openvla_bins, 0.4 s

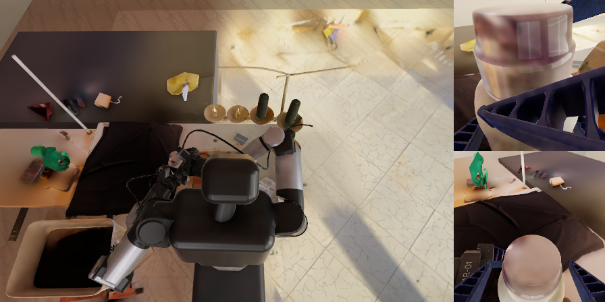R -241 37 1147, -80 -22 55, 48 -78 39, 91. L -239 70 1216, 35 -70 62, 93 31 -17, 89. Camera 1278, -2 -46 -89

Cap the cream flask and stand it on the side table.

128 128 128 128 128 128 228 117 123 129 128 124 122 120
